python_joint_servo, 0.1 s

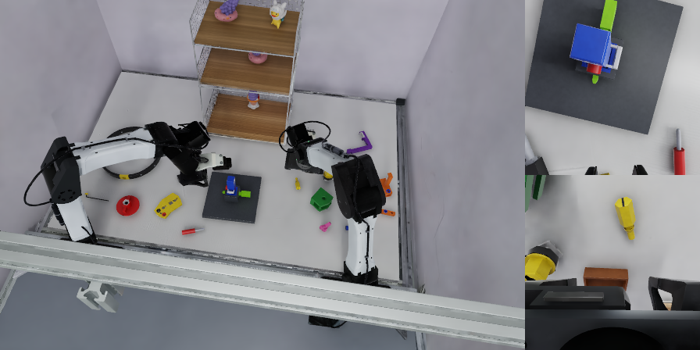R joints 30 112 74 -29 15 30, 402 -213 50, 45 -3 -89, 4 100 -1, 81. L joints -51 99 83 -56 9 22, 229 82 147, 9 -32 -94, -97 -25 0, 21. Camera -390 -180 1202, 53 7 -84, 15 -99 1
right.servo_j([0.531, 1.946, 1.296, -0.507, 0.259, 0.518])
right.gripper.move(0.081)
left.servo_j([-0.891, 1.725, 1.455, -0.973, 0.162, 0.381])
left.gripper.move(0.021)

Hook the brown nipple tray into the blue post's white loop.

right.servo_j([0.511, 1.946, 1.275, -0.442, 0.284, 0.546])
right.gripper.move(0.082)
